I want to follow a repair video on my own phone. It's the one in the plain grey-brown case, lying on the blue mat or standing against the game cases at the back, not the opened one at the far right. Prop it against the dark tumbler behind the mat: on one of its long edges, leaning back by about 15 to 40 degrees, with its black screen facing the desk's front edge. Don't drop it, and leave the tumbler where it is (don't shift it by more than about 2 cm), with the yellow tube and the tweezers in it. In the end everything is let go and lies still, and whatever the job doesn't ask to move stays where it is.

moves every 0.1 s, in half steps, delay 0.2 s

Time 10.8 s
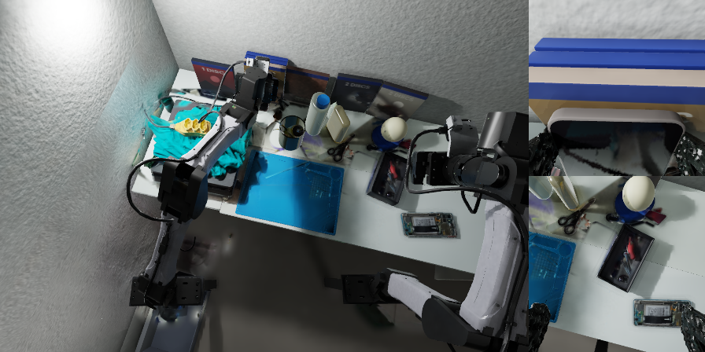C571 R592655309501589546600498503094 L495695401515544588598505480083

L495372492540498497490
L495330492532498501490
L495336492526498500490
L495338492527496495490
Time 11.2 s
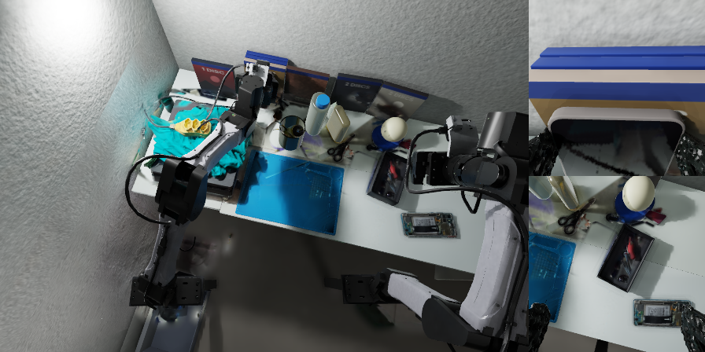C571 R592655309501589546600498503094 L495694401517535592597508479083

L494352491526496493490
L496336476523498501490
L496346476522498499490
L495348478523496498490
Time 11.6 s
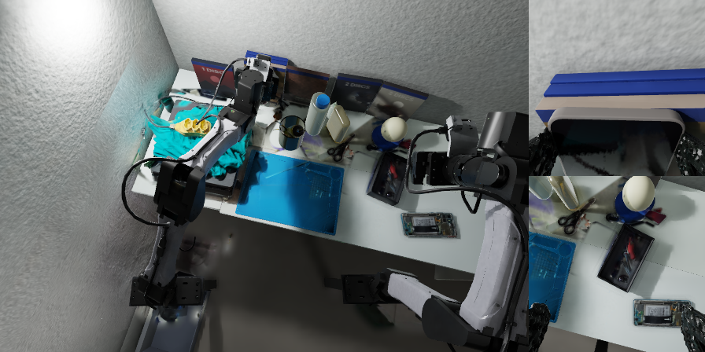C571 R592655309501589546600498503094 L495688401518534593597512477083

L494352484524494492490
L495332473524498499490
L497344475522498499490
L497348475523496498490
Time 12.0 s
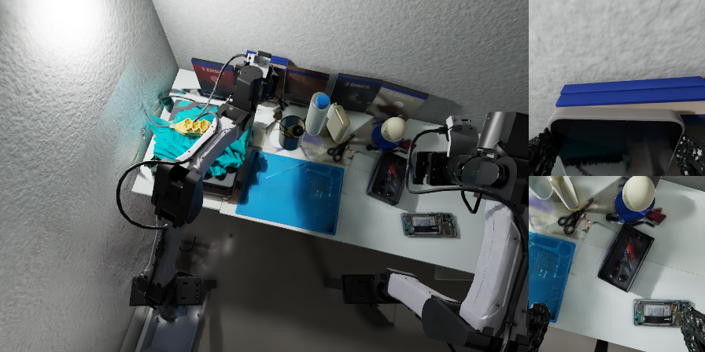C571 R592655309501589546600498503094 L494684400517535592596515477083

L499356478525496494490
L504354453523500508490
L506364454522500507490
L510348433522506518490
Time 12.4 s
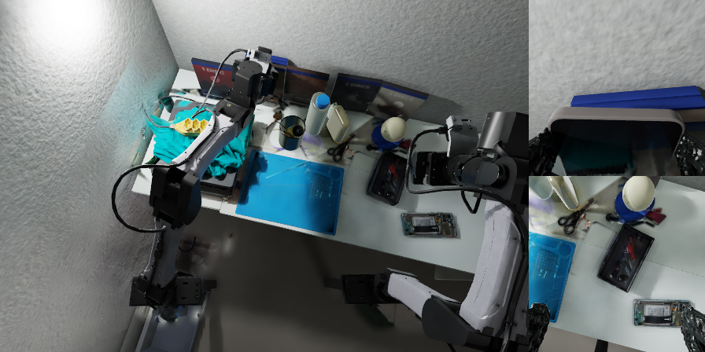C571 R592655309501589546600498503094 L494679400517535592595519476083

L506364442520504513490
L506378428517504522490
L508390417516506531490
L506410423513504527490
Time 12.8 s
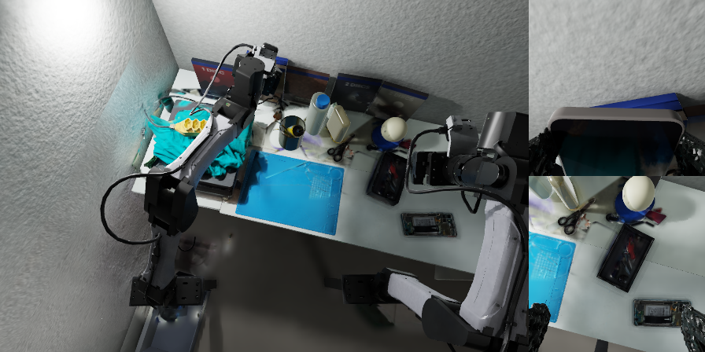C571 R592655309501589546600498503094 L496669394518533593592528472083

L514412419513506532490
L515412417515506536490
L513420411514508545490
L517422406513508546490
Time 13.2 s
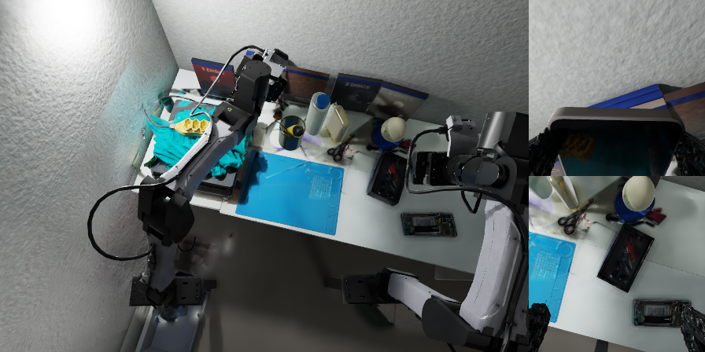C571 R592655309501589546600498503094 L499664386519536592584543466083

L518426407515510547490
L518432407514508549490
L516442408513508551490
L513446409513508551490
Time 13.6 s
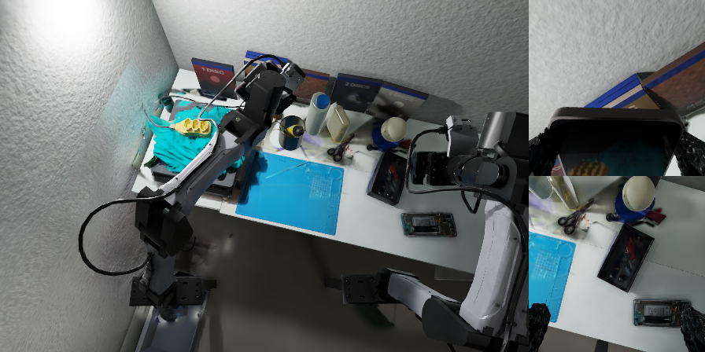C571 R592655309501589546600498503094 L504661376518539590570559460083

L510450409513508551490
L506452412513506551490
L504456412513506551490
L501460413513506551490
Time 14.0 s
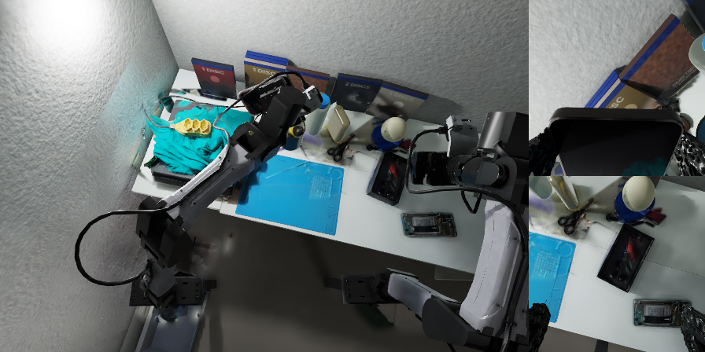C571 R592655309501589546600498503094 L512661363517543589545577454083

L497472411514504545490
L494482409513502539490
L494488409515500533490
L487472435515496521490
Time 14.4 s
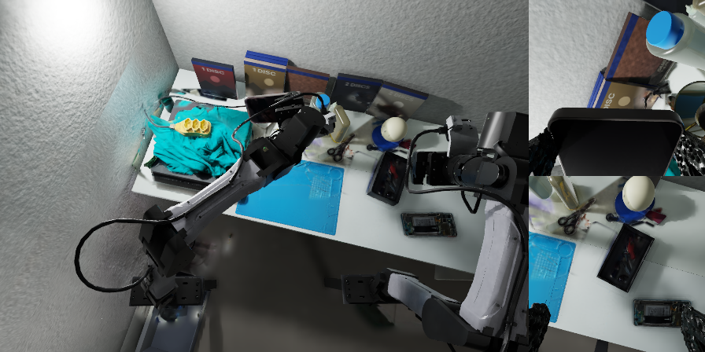C571 R592655309501589546600498503094 L517664351514546588520585452083

L484474440515496517490
L482480439515494517490
L486494429515496521490
L489480443516496512490
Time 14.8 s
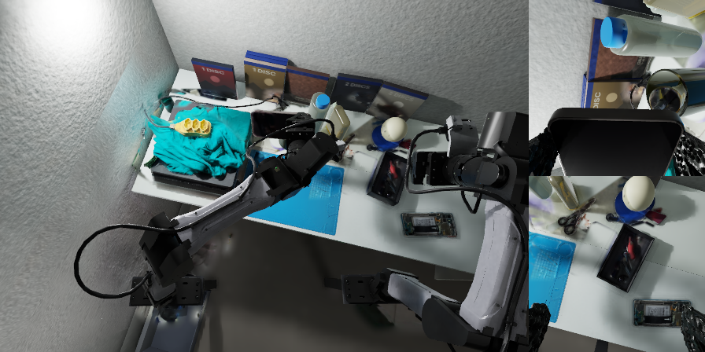C571 R592655309501589546600498503094 L520670341511548587504587451083

L490486449516496512490
L485494457519494512490
L485506457519496515490
L487522461518496509490
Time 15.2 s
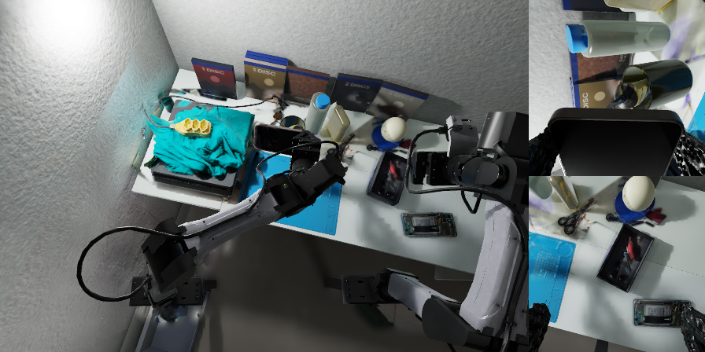C571 R592655309501589546600498503094 L522678333509550586492587451083

L493528470518494502490
L492518483518492495490
L492526495517490492490
L490538501516490494490
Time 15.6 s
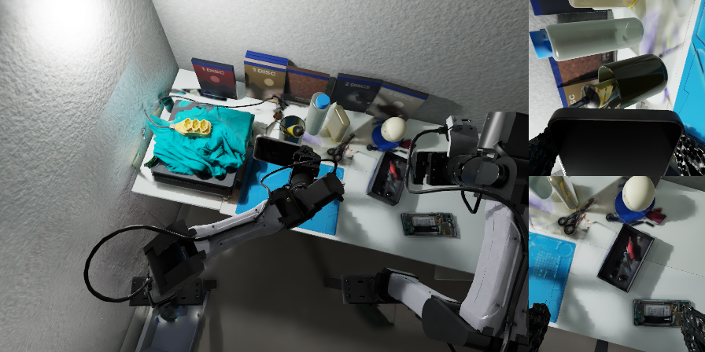C571 R592655309501589546600498503094 L522688327507550586483586452083

L492550502515490495490
L490538501513490499490
L490526501513490499490
L490514501514490497490
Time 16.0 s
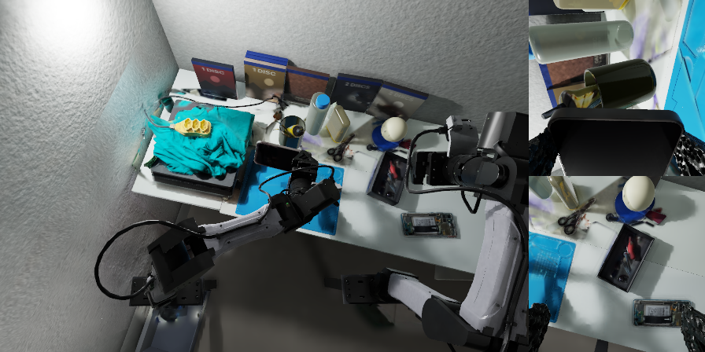C571 R592655309501589546600498503094 L523696327508548587485587453083

L487512501514490497490
L484518499512490500490
L482518498511490502490
L482514498512490500490
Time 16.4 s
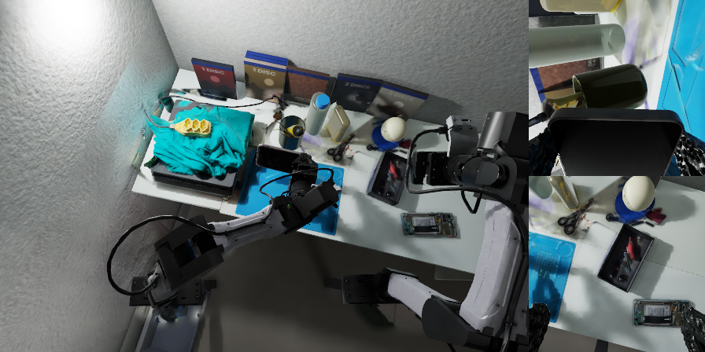C571 R592655309501589546600498503094 L523700328508547588487588454083

L481510500512490500490
L481510500512490500490
L481510500511490502490
L481506497511492502490
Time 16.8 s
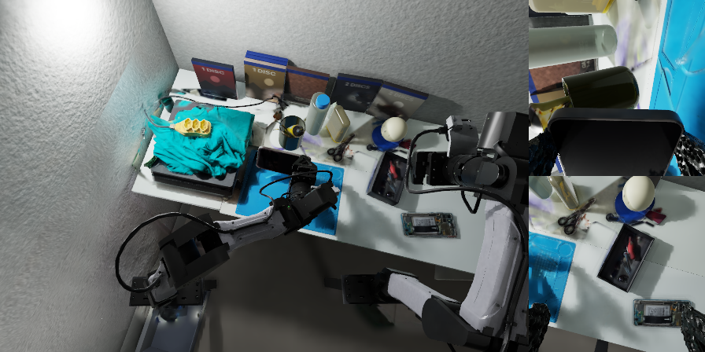C571 R592655309501589546600498503094 L524705328508547588487588454083

L481500497511492502490
L481496497511492502490
L481492497511490502490
L481494497510490504490
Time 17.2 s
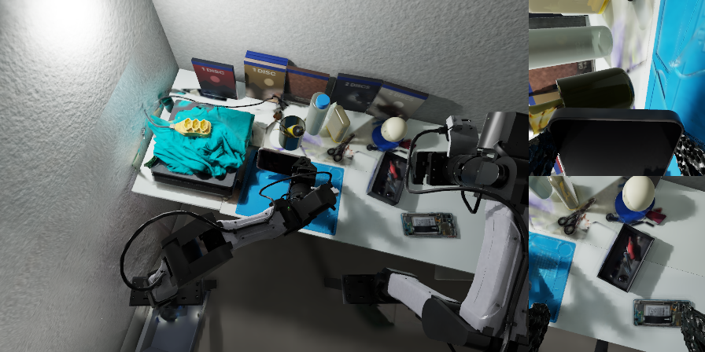C571 R592655309501589546600498503094 L524706328509547588487588454083

L481494497510490504490
L482494498508492503490
L488494497506494502490
L494492498
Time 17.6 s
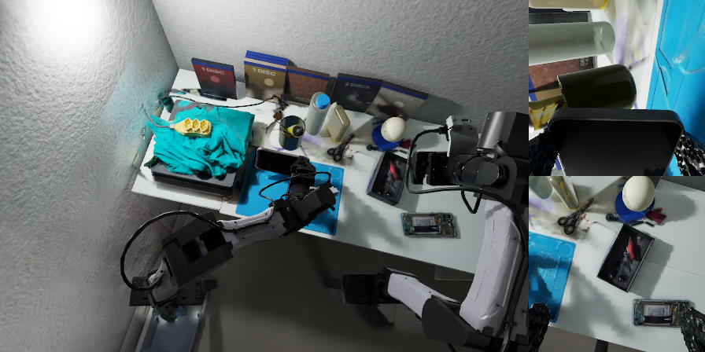C571 R592655309501589546600498503094 L523706328506545589488589456083

L499490497
L502492497
L502494497
L501496498
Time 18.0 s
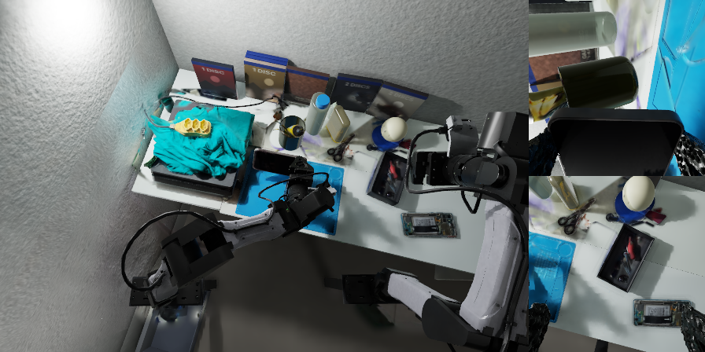C571 R592655309501589546600498503094 L521706328504543590488590458083

L500496500
L500496500
L500496500
L500496500
L500496500
L502494501
L502494501
L502494501
L527494517504508493490
L552494533509516486490
L554496534507516485490
